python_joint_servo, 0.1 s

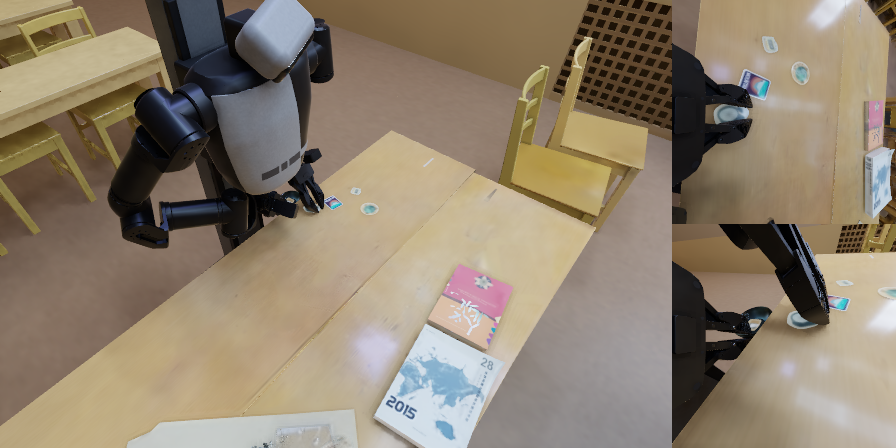R joints 25 -25 58 -112 -63 40 -28, -97 133 -31, -18 63 -75, 21 -72 -66, 6. L joints 79 24 -19 -132 14 5 31, 32 178 12, 57 1 -82, 4 -100 1, 21. Camera 720 -579 1017, -43 53 -73, 78 63 0
right.servo_j([0.441, -0.433, 1.009, -1.955, -1.094, 0.705, -0.496])
right.gripper.move(0.006)
left.servo_j([1.375, 0.414, -0.325, -2.296, 0.243, 0.091, 0.542])
left.gripper.move(0.021)

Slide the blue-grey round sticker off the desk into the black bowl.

right.gripper.move(0.000)
left.servo_j([1.408, 0.423, -0.328, -2.280, 0.239, 0.071, 0.541])
left.gripper.move(0.020)
